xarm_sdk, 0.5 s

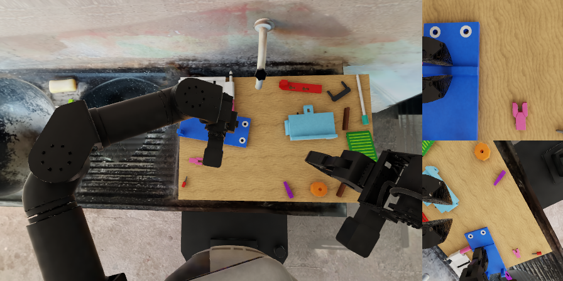R 304 -190 265, 18 32 -93, 45 81 37, 21. L 420 28 57, 1 0 -100, 18 98 0, 14. Camera 281 -5 890, 12 9 -99, 1 -100 -9
right.set_servo_cartesian([303.6, -190.5, 265.3, 158.3, 0.3, 151.0])
right.set_gripper_position(197)
left.set_servo_cartesian([419.9, 28.3, 57.4, 179.7, 0.3, 169.7])
left.set_gripper_position(128)

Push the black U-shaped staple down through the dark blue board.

right.set_servo_cartesian([303.8, -190.3, 265.5, 158.3, 0.2, 151.0])
right.set_gripper_position(206)
left.set_servo_cartesian([419.7, 28.2, 56.9, 179.7, 0.3, 169.7])
left.set_gripper_position(266)
